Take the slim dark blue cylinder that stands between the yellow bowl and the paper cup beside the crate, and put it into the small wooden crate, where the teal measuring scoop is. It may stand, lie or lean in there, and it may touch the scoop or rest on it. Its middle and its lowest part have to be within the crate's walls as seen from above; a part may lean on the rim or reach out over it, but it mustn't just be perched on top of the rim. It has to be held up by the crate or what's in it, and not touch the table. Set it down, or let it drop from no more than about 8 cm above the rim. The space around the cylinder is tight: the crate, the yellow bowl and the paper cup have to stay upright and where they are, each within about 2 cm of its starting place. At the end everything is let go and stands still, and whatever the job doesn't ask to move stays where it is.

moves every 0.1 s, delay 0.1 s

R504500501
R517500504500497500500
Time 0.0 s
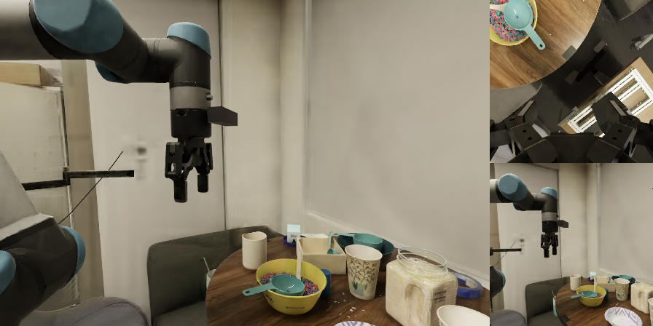C505 R477528364500600499474499404085

R536501510500494500500
R559505518500490500500
R583511527500486500500
R603521537500482500500
R619535547500479500500
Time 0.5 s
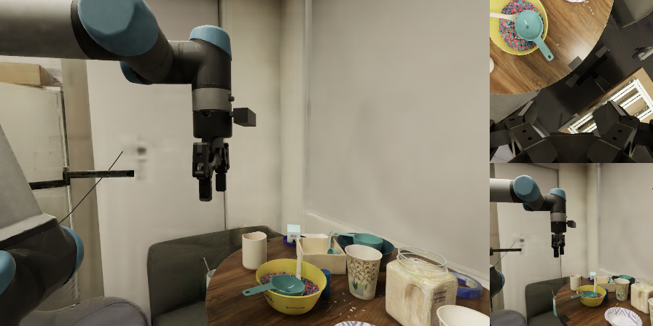C505 R496529370500600499484499401085

R595532539500483500500
R600545547500482500500
R602559553500481501500
R580551544500485501500
R584564551500483501500
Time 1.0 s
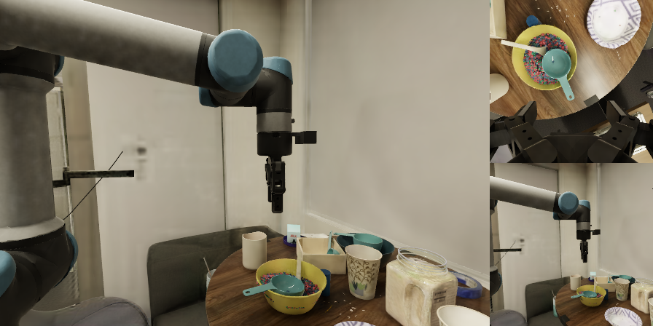C505 R524541382500600499502499400085

R582575556501483500500
R564563546501486500500
R562571549501486500500
R555573548500487500500
R549571545500488501500
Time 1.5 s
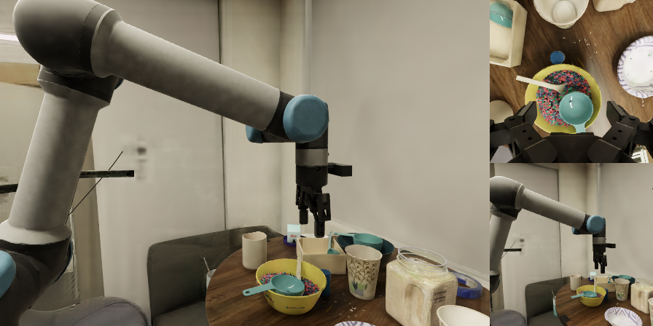C505 R546560396500600499517499401085

R538560537500490501500
R525543526500493501500
R514527516500495500500
R506515509
R502508505
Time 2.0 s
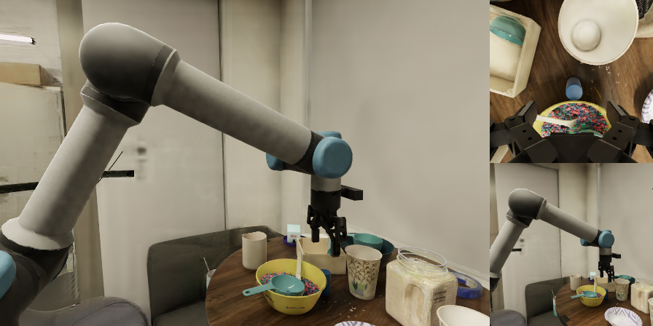C505 R555574405500600499525499403085

R500505503
R499504501
R499503501
R499502500
hold
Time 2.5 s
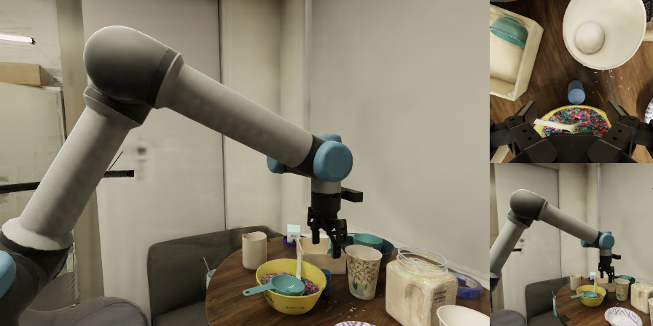C505 R555575405501600500526499403085

hold
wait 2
R499506498500501501487
R500512496500501501487
R500517495500501501487
R501520493
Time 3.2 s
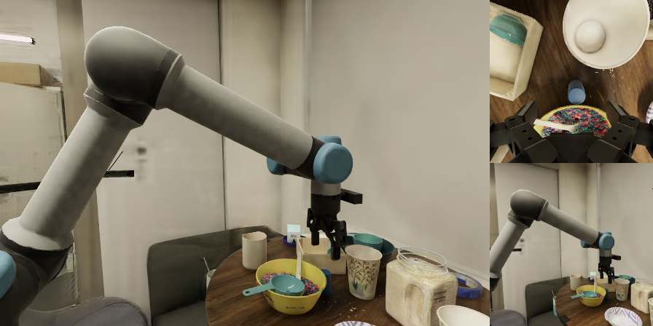C505 R555577405500600499526499403074

R501521493
R502521494500500500490
R501520495500500500490
R501519497500500499490
R501518497
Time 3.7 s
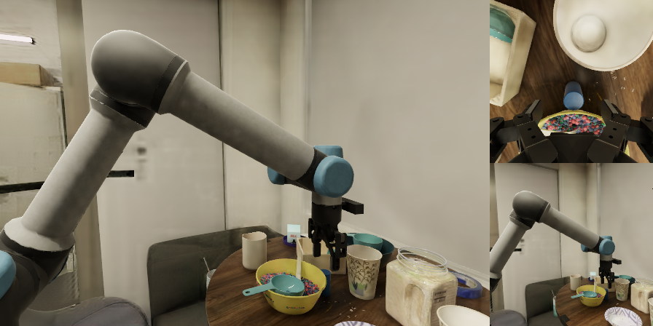C505 R555583404500600499526499403063

R501517498
R502515498
R502514498
R502512498
R501511498
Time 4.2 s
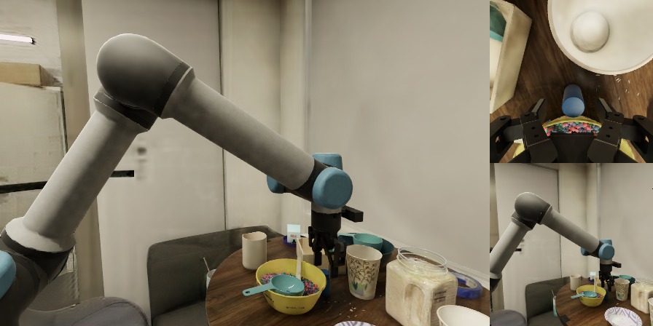C505 R555587404500600499526499403062

R501510498
R501509498
R501508498
R501507498
R501507498
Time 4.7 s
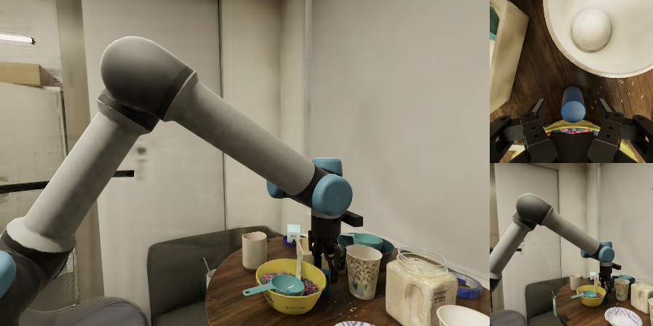C505 R555590403500600499526499403062

R502506498
R502505498
R502505498
R501505498
R501504498
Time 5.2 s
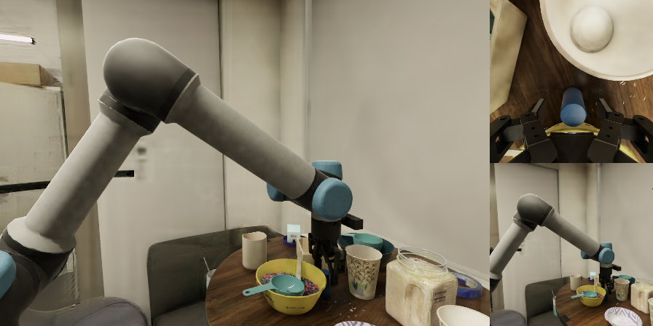C505 R555592403500600499526499403062

R501504498
R501504498
R501504498
R501504498
R501504498
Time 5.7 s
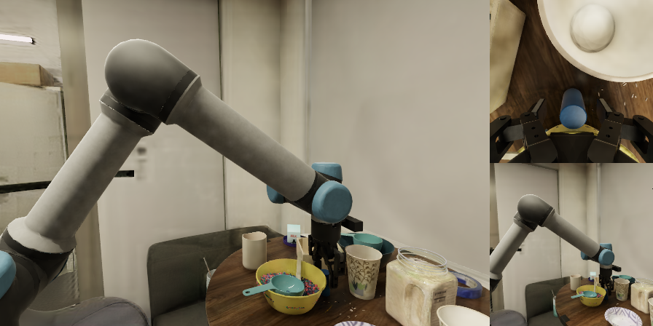C505 R555593403500600499526499403062

R502504498
R502504498
R502503498
R501502498
R501501498
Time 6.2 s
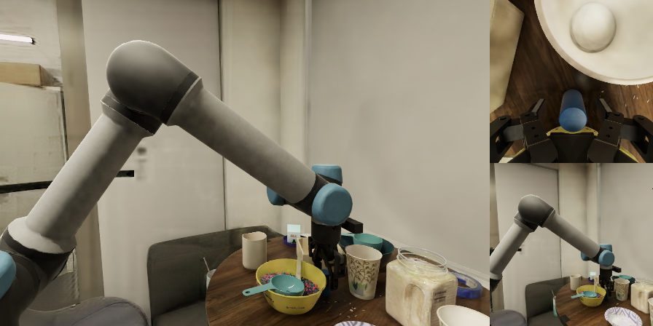C505 R555594403500600499526499403062

R501501498
hold
hold
hold
hold
hold
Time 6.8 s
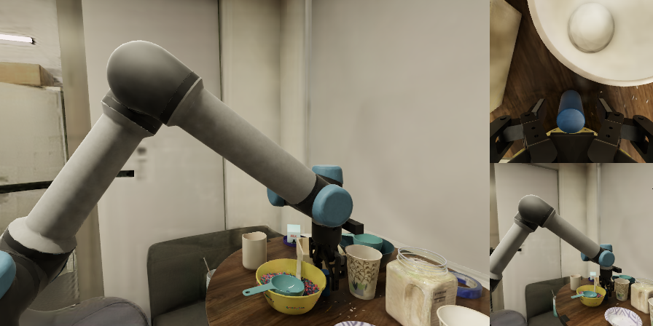C505 R555594403500600499525499403062

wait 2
R500500501500500501460
R500500501500500501460
R500499501500500500460
hold
R501499501500500500460
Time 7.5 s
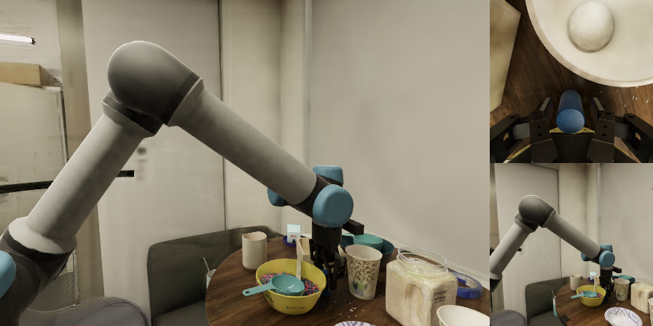C505 R555595403500600499525499403034

R501499501500500500466
R500499501500500500472
R500499501500500500472
R500499501500500500472
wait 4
R504498501
R508496502
R507487502
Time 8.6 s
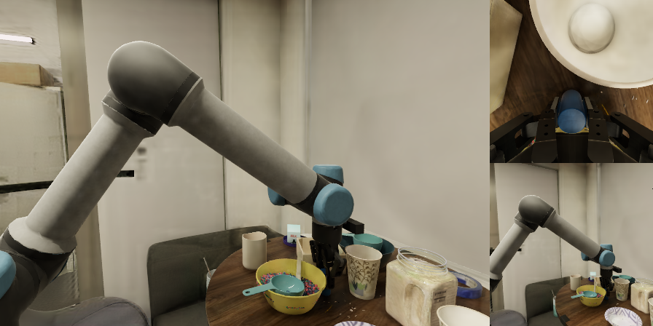C505 R556594403500600499525499403028

R506478502
R504466510
R503456518
R502451533
R502450545
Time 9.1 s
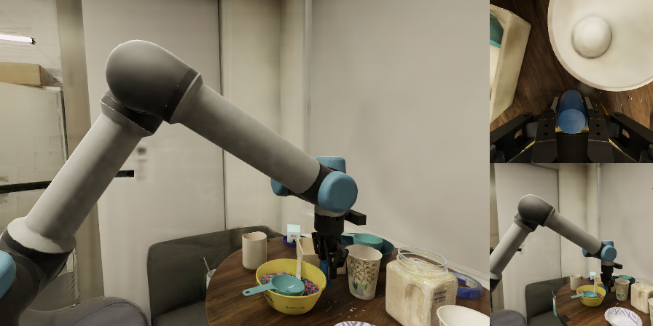C505 R557586406499600499525499403028

R502451554
R502452559
R502457557
R502463553
R501471543
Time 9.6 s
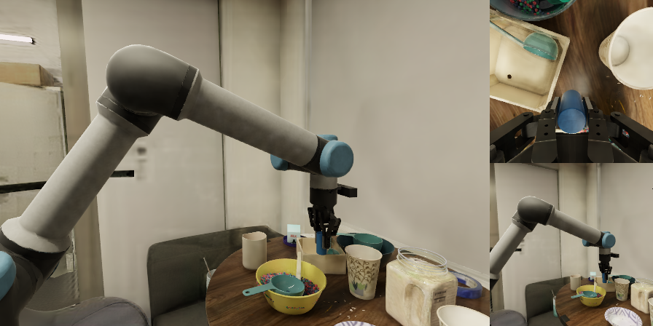C505 R558572422500600499525499403028

R501478534
R500486523
R500492514
R500496507
R500499503
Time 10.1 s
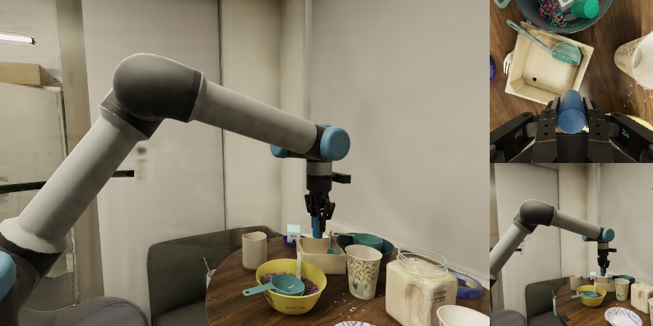C505 R559566431500600499525499403028

hold
hold
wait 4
R500504504
R501507509
R501510514
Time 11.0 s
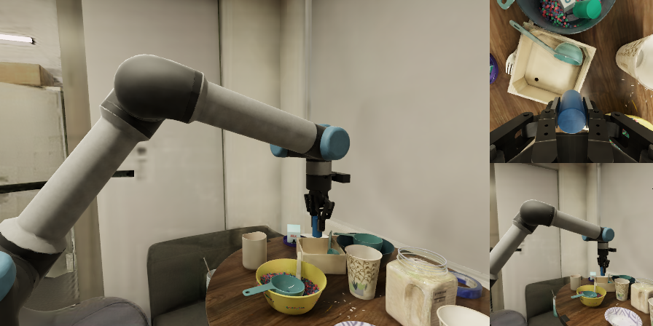C505 R559567431500600499525499403028

R501512518
R501512521
R501512522
R502511521
R502513518
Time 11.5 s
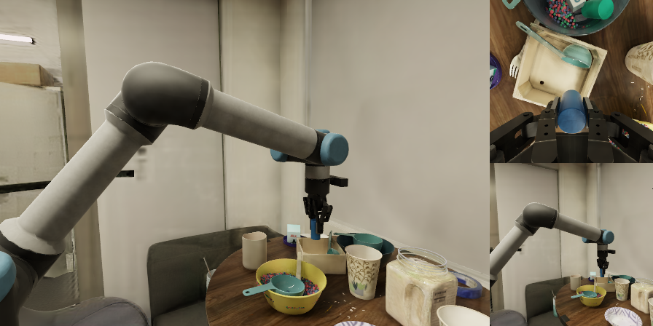C505 R559571437499600499525499403028

R501516515
R501518513
R501520511
R501521511
R501522510
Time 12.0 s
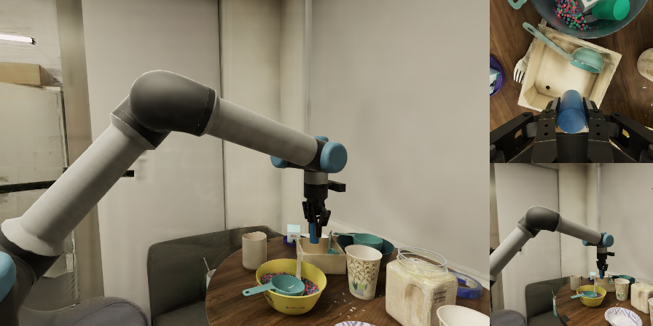C505 R559576440500600499525499403028

R500522510
R500518508
R499517506
R499517504
R499517502
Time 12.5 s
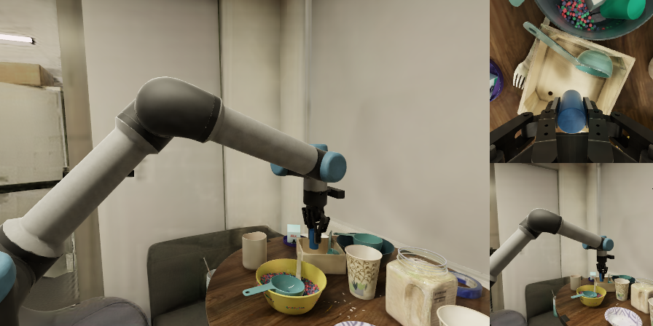C505 R559582442500600499525499403028

R499517502
R499516501
R499515501
R499514501
R499512501
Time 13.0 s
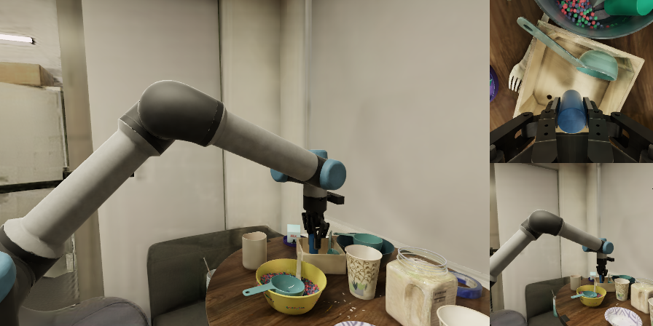C505 R559586442500600499525499403028

R499511501
R499510501
R499509501
R499509501
R499508501
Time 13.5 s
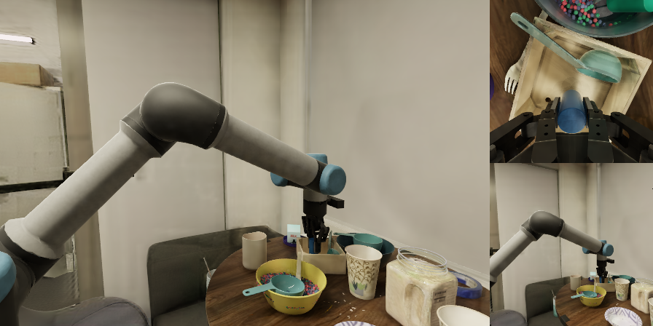C505 R559589442500600499525499403028

R499507501
R499506501
R499506501
R499505501
R499505501
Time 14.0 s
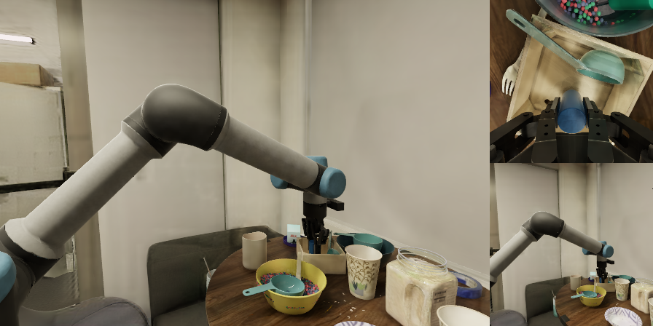C505 R559591442500600499525499403028

R499505501
R499505501
R499505501
R499505501
R499505501
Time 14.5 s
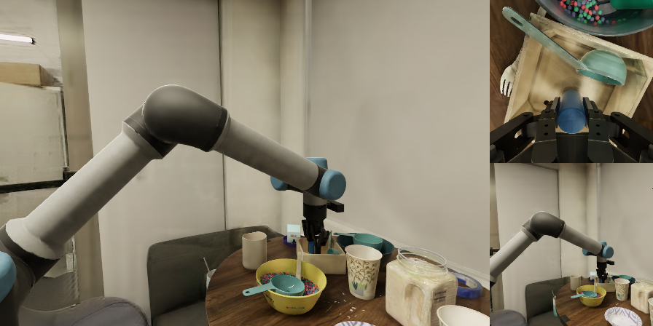C505 R559592443500600499525499403028

R499505501
R499505501
R499504501
R499504501
R499503501
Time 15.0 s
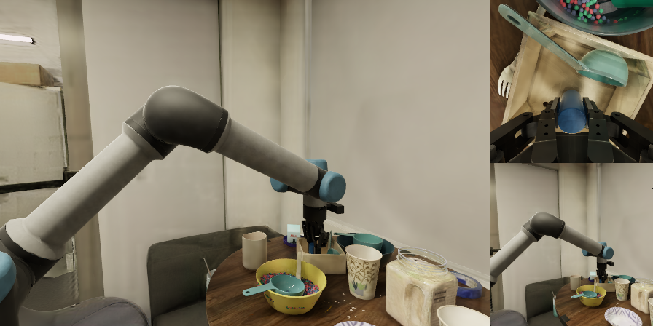C505 R560593443500600499525499403028

R499502501
hold
hold
hold
R499500501500500500520
R499500501500500500520
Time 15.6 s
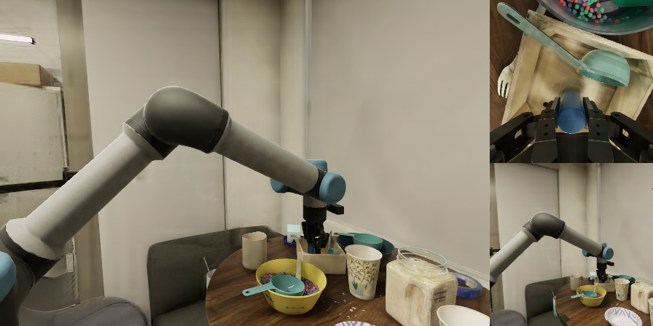C505 R559594443500600499525499403028

R500500500500500500520
R500500500500500500520
R500500500500500500515
hold
hold
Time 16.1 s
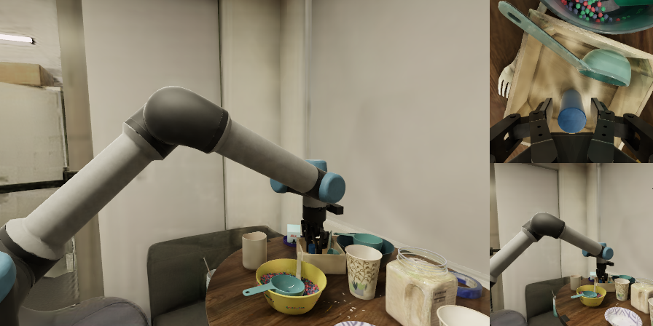C505 R559594443500600499525499403048

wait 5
R500488500
R500477500
R500458500
R501440500
R502432500
R502430500
R502439500
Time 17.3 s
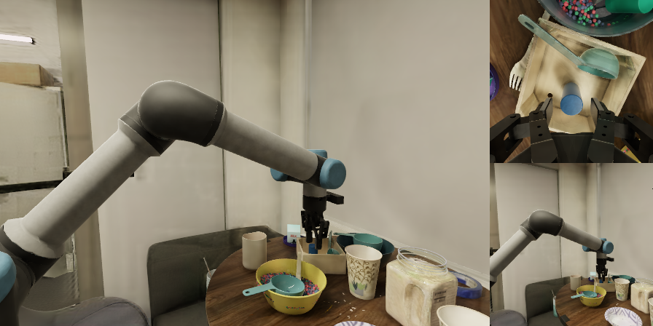C505 R559581443499600499525499403048

R501449500
R501464500
R501475500
R501483500
R501487500
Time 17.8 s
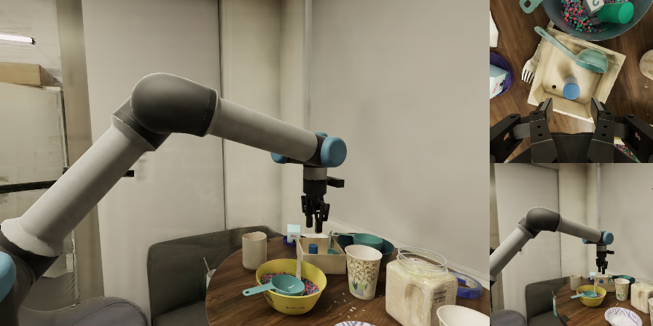C505 R559571443499600499525499403048

R501490500
R501492500
R501494500
R501497500
hold
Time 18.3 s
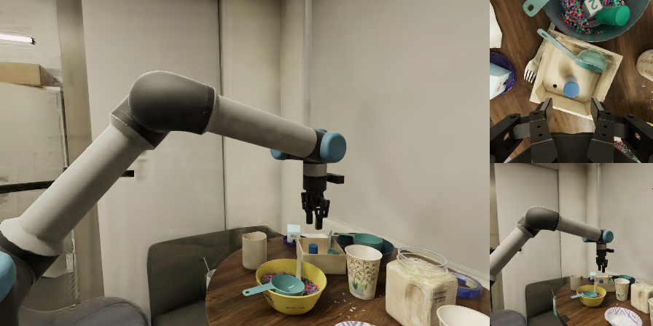C505 R559568443500600499525499403048

hold
hold
R500502500
R500502500
R500502500
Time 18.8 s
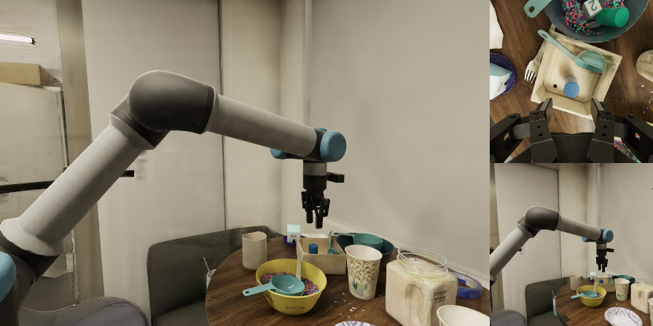C505 R559568443500600499525499403048

hold
hold
hold
hold
hold
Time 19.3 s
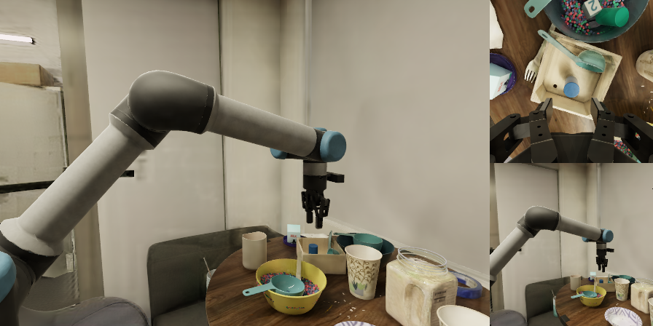C505 R559568443500600499525499403048

hold
hold
hold
hold
hold
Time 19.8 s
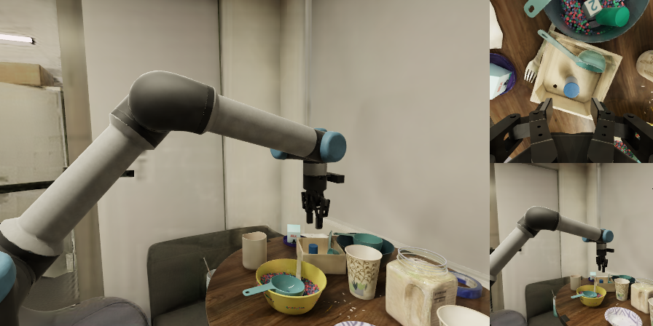C505 R559568443500600499525499403048

done
